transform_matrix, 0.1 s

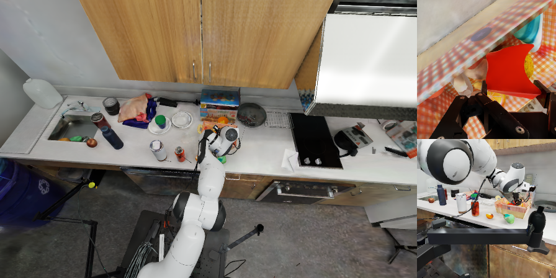R 879 79 285, 49 33 -81, 20 86 47, 70. Camera 188 -96 1340, 49 18 -85, 36 -93 1
matrix: -0.851 0.198 0.487 0.879 0.389 0.860 0.329 0.079 -0.353 0.469 -0.809 0.285; gripper: 0.070

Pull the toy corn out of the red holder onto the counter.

matrix: -0.860 0.185 0.476 0.868 0.372 0.865 0.335 0.077 -0.350 0.466 -0.813 0.343; gripper: 0.029
